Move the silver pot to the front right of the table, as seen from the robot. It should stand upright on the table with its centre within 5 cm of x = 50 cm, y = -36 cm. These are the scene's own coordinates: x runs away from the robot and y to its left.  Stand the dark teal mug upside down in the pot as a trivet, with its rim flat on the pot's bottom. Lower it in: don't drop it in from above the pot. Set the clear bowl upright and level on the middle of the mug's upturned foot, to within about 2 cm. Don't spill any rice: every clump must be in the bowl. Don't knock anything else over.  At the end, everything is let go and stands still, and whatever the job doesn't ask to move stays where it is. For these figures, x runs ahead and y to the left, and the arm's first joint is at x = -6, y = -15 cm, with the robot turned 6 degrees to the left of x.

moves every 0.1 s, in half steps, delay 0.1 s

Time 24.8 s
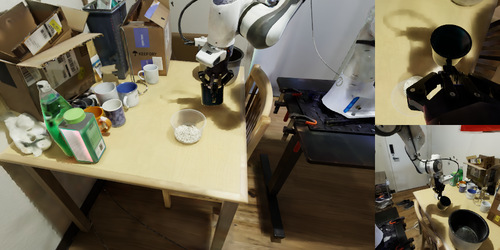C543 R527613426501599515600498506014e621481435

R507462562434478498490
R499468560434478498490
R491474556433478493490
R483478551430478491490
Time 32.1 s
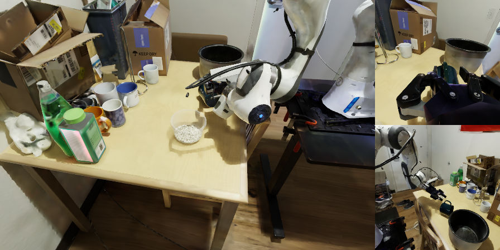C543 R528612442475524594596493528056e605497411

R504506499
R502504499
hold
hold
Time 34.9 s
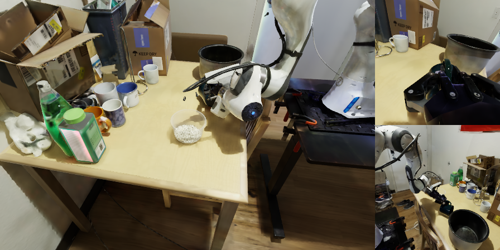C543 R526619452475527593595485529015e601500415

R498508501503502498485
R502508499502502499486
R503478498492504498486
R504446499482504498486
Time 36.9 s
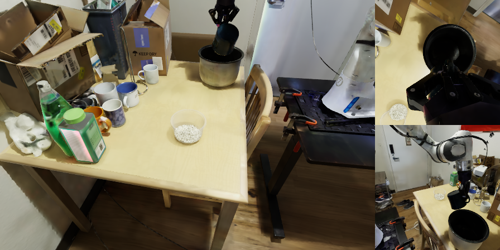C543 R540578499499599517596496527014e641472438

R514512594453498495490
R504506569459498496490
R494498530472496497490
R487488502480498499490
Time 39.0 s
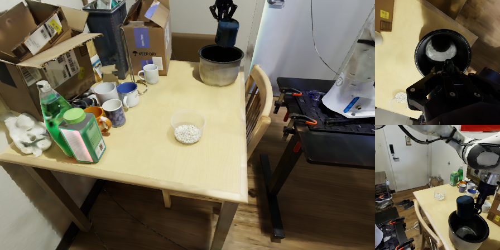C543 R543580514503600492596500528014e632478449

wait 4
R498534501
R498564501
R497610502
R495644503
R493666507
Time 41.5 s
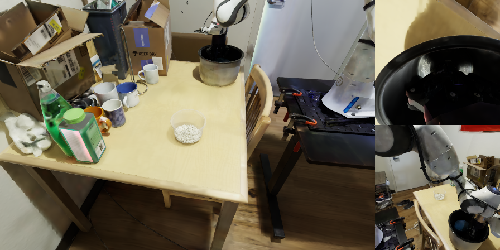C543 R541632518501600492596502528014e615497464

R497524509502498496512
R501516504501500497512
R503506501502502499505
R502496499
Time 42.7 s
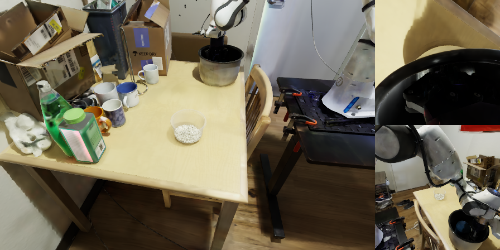C543 R541635520502600493596500528026e614499466

R504500495
hold
hold
hold
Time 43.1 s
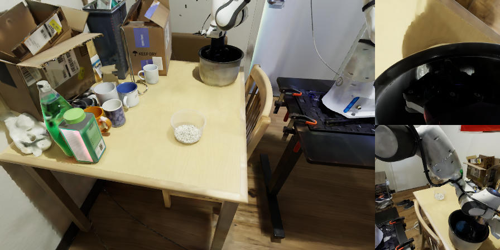C543 R541635519502600493596500528026e615498465

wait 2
R499470503
R499438503
R498390501
R505354497
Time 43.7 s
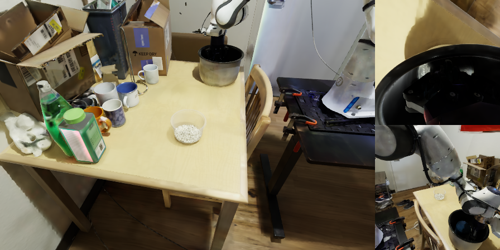C543 R540630520501600494596501528026e617495464

R510326493
R512312492
R509324466
R501338440496500498500
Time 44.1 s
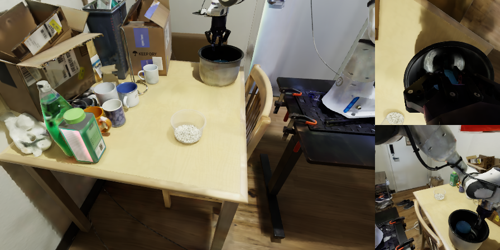C543 R540604520500600495596501528026e625486458

R489400392496498501500
R482456352497498502500
R479504322496498505505
R476526310497500507505
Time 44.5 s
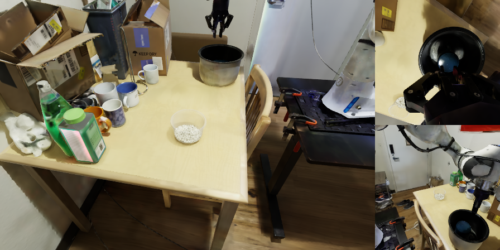C543 R537591503499600494596503529027e631478449

R476530313497502509505
R476526317498502511500
R476522320496502512500
R474518321496504512500
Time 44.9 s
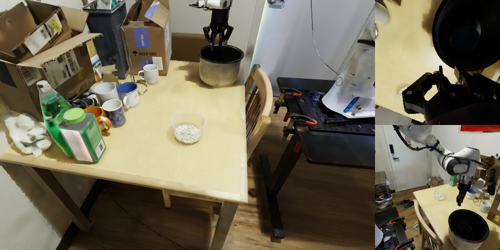C543 R532596476496600495595506530032e634475441

R472518322496504512500
R472518322496504512500
R471518323496504512506
R470518326496504512506
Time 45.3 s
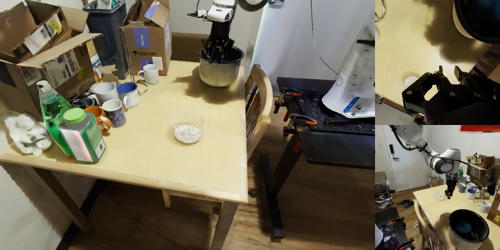C543 R528599448490599495595511530034e634474435

R468518327496504512505
R466520331498504511500
R463530333499504510500
R459540335498502508500
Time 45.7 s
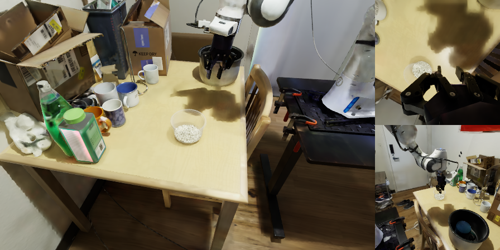C543 R525601422484599494594517529039e632474430

R456568359497502507500
R454592382497502507500
R453600428
R453600461
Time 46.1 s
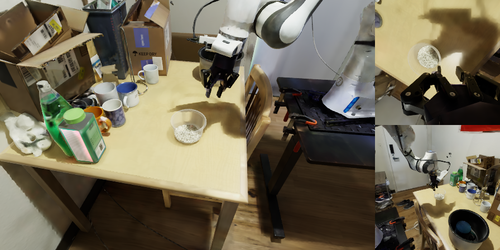C543 R523610401480598494593521529039e626477426

R457572490
R461544502
R466520506
R471508503
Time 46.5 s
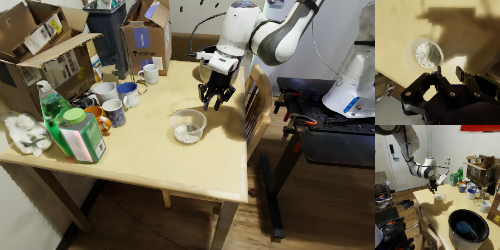C543 R520618400480598493594521529039e619482426

R478506500
R489506498
R497508499
R501506502
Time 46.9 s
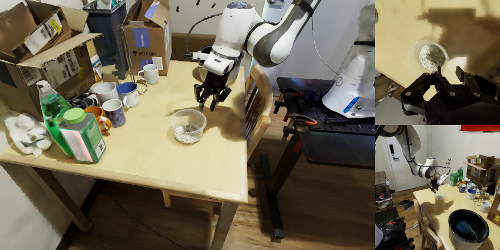C543 R517619399479598493593522528039e617483425

R505502504
R505498504
R504496502
R504496502
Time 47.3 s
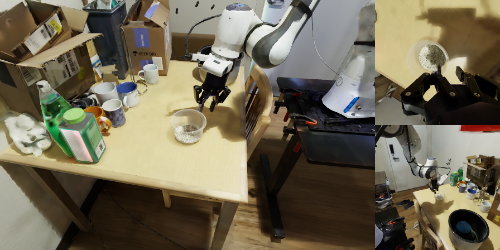C543 R517620400480598493594521528039e616484425

R504496502
R504496502
R504496502
R503496501
R503496501
R500516500
R497538499
R493558500
R489576498
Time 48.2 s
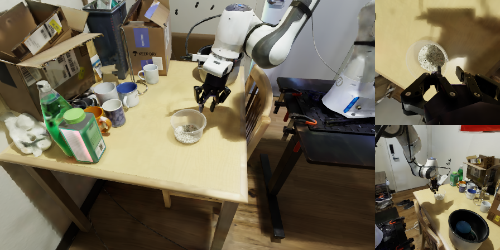C543 R518622400481598494594520528039e615485425

R481576493
R476572489
R475552488
R478532488
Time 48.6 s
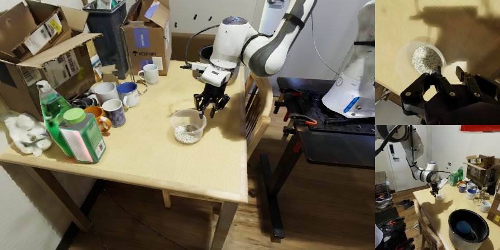C543 R517630401482598494594519528039e611488425

R482518490
R483510492
R487510494499502506461
R488512493498502504461
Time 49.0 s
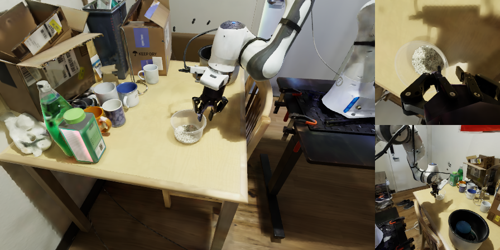C543 R516631400482598494594519528036e609490424

R491512494499500503464
R492512495499500503473
R494508499498500501482
R500506500500500500487
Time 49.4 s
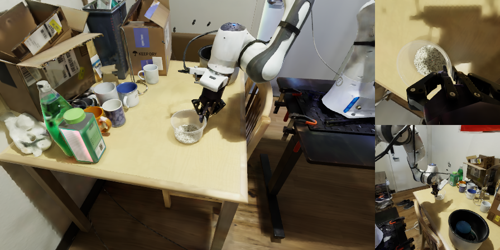C543 R515632399480598494594521528013e608491424

R504474507500500500488
R507442514500502500488
R516398535
R527358556499506498490
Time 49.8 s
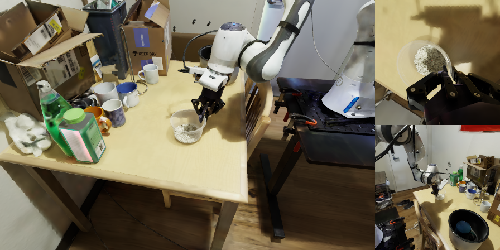C543 R514631400479598494594522528013e609490424

R548328581501508497490
R569316598499508496490
R588324612499506496490
R599336619499506496490
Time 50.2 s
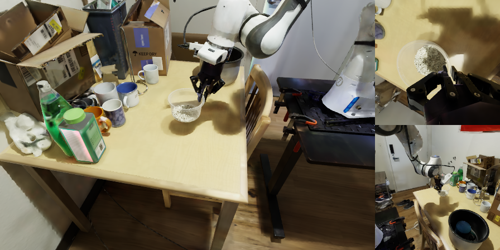C543 R514608414478597496595522521013e623480428

R609364630499508496490
R612388639498510497490
R615420647498510497490
R615442654498510497490
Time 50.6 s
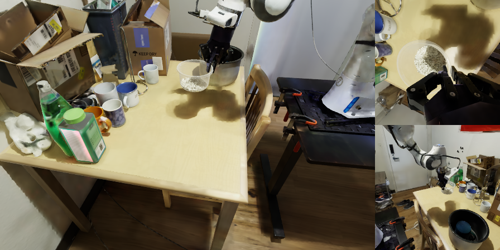C543 R525592436478598498596522515013e640471430

R613466655498510497490
R610480653496512498490
R607490650494512499490
R604492647494512499490
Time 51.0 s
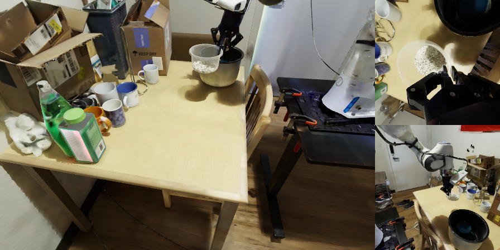C543 R537590463479598500598521507013e648469431

R599492648496512501490
R595490646496510501490
R589490636494510502490
R581490624494508502490
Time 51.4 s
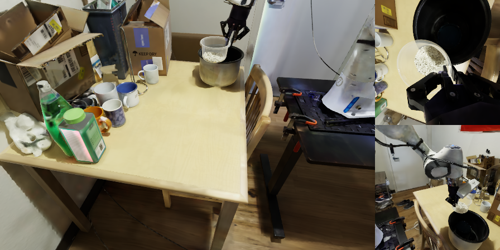C543 R550591489480598503598520498013e651469435

R565490596494506502490
R548492574494504502490
R526490536492500503490
R508490509492498503490
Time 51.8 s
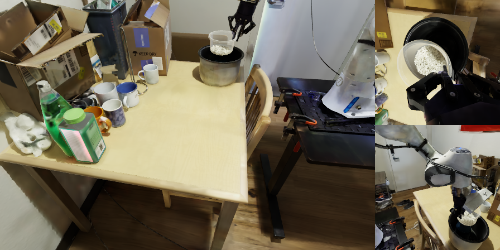C543 R559591505480598505598520493013e652469437

R500490493491496501490
R497488485491496501490
R499488484492496503490
R499486484492496503490
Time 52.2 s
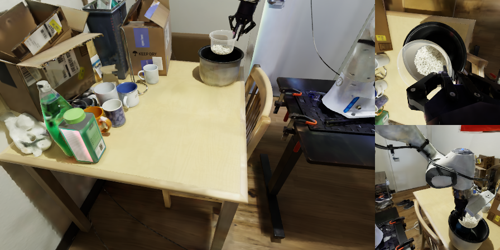C543 R559591505480598504598520493013e651469438

R500488486494496502490
R501488490
R503490493
R505492497
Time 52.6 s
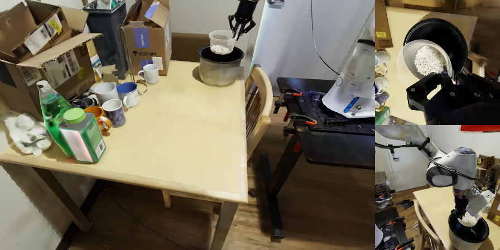C543 R559590504480598501598520494013e651469438

R505496497
R506498498
R503502498
R503502498
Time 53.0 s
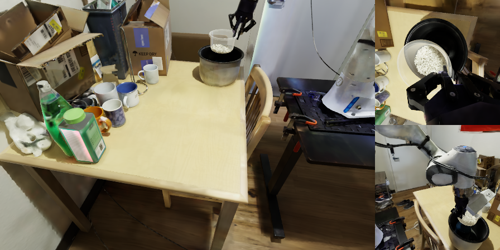C543 R559589504479598500598521494013e652469437

R503504498
R503504498
hold
hold
hold
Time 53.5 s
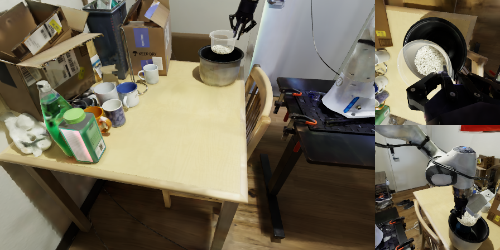C543 R560590503480598500598520494013e652469437

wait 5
R499528506
R498554508
R498580511
R494598513
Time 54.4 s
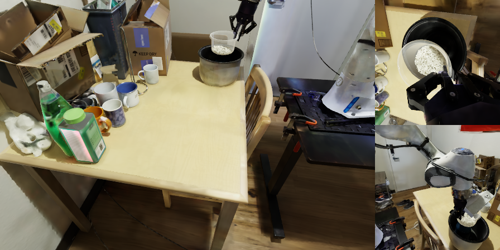C543 R560592503479598501598521494013e651469438

R492590513
R490576511
R489558509
R488546508
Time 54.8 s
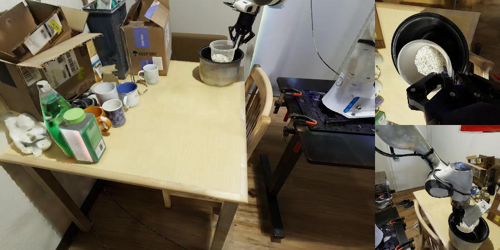C543 R561605504480598501598520493013e645471442

R488530508
R490520507
R490512507
R490510507
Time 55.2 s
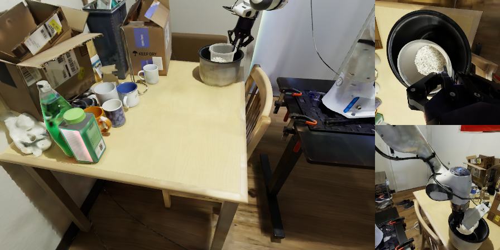C543 R560607504479598501598521493013e643472443

R491510508
R491510508
R490510507500498500522
R492510505500498500522
R493510504500500500521
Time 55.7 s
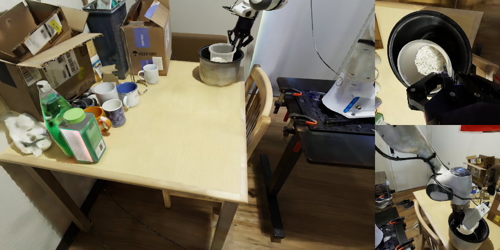C543 R560608505479598501598521494021e642473444

R497508502500500500513
R500504500500500500505
hold
hold
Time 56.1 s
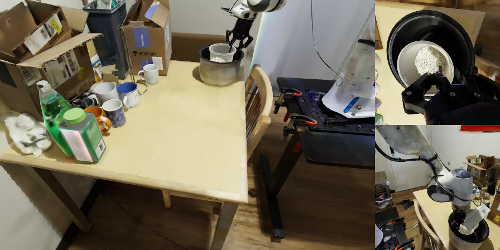C543 R559609505479598501598521494034e641473445

R502496499
R502496499
R502496499
R503496498
R503496498
R503496498
R503496498
R503496498
R508474497
R512450497
R518418495
R526394492
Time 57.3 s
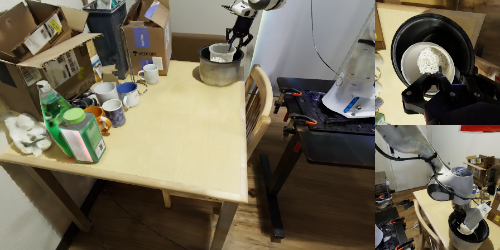C543 R558604506477597501597523494034e644472443

R531382492498500494529
R532382494498502494529
R528400496500502493540
R523420499500504493540
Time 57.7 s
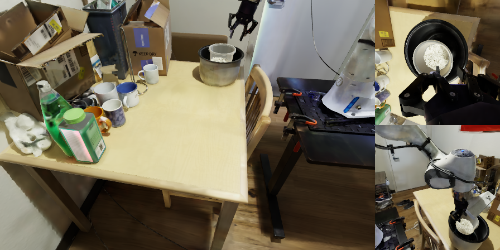C543 R560589505476597501597524496050e652469437

R520456501500504493532
R517482503499504491523
R516500506499504491515
R514506507499504491507
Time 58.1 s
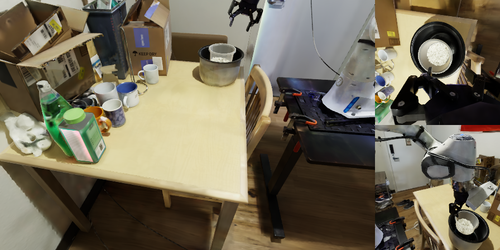C543 R561581504475597501597525496086e658468433

R514506507499504491500
R514506507499504491500
R510504508500504493500
R503502505
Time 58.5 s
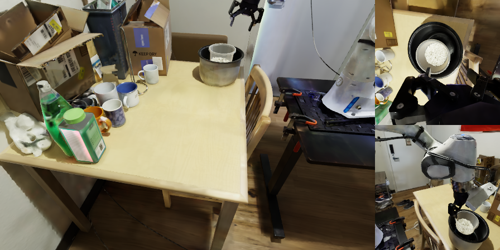C543 R563581505478598501597522495085e658468433

R497502502
R494502499
R494504499
R496504501
